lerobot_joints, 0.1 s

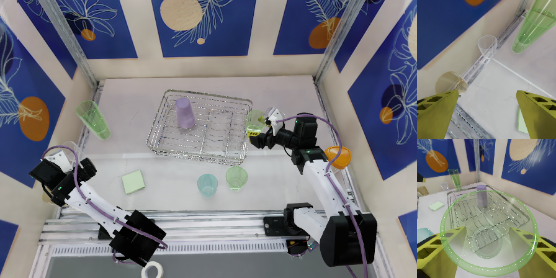R joints 3 57 36 -3 -45 -18, 298 -172 225, 61 74 -29, 77 -63 2, 67. L joints 58 43 36 -41 17 16, 166 478 154, 58 40 -71, 59 -81 3, 92. Camera -191 -7 950, 52 0 -85, -2 -100 -1
{"right_j1.pos": 2.9, "right_j2.pos": 56.8, "right_j3.pos": 35.8, "right_j4.pos": -2.8, "right_j5.pos": -44.9, "right_j6.pos": -18.1, "right_grip.pos": 72, "left_j1.pos": 58.2, "left_j2.pos": 43.3, "left_j3.pos": 36.3, "left_j4.pos": -40.9, "left_j5.pos": 16.6, "left_j6.pos": 16.1, "left_grip.pos": 99}

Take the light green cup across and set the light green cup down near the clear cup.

{"right_j1.pos": -13.6, "right_j2.pos": 57.2, "right_j3.pos": 23.0, "right_j4.pos": 7.7, "right_j5.pos": -53.7, "right_j6.pos": -25.6, "right_grip.pos": 28, "left_j1.pos": 57.9, "left_j2.pos": 47.8, "left_j3.pos": 31.6, "left_j4.pos": -23.3, "left_j5.pos": -6.1, "left_j6.pos": -4.9, "left_grip.pos": 100}
